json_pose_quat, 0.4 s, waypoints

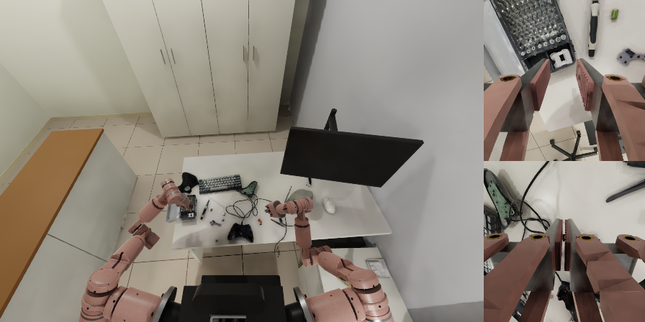R 475 -167 113, 39 22 -89, -78 -44 -45, 2. L 474 297 135, 12 -3 -99, -25 -97 0, 28. Camera -53 -36 1205, 64 2 -77, 1 -100 -1
{"right": {"position": [0.475, -0.167, 0.113], "rotation": [0.199, -0.841, 0.490, -0.119], "gripper": 0.002}, "left": {"position": [0.474, 0.297, 0.135], "rotation": [0.008, 0.990, -0.125, 0.063], "gripper": 0.028}}

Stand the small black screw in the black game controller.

{"right": {"position": [0.420, -0.110, 0.110], "rotation": [0.389, -0.771, 0.450, -0.225], "gripper": 0.000}, "left": {"rotation": [0.008, 0.990, -0.126, 0.063]}}
